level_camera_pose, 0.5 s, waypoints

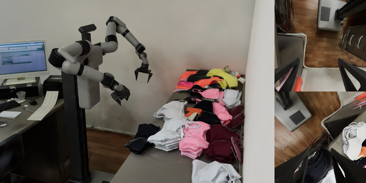R -88 665 1638, 16 86 48, 76 -42 49, 50. L 39 679 2113, -18 97 -15, -96 -14 24, 89. Base. Camera 849, 0 34 94, 100 0 0
R478666659516586548576458549050 L510670778482597485404486524089 B500500500

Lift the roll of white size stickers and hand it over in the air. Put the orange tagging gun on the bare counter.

R478666659516585549576457549050 B514502499
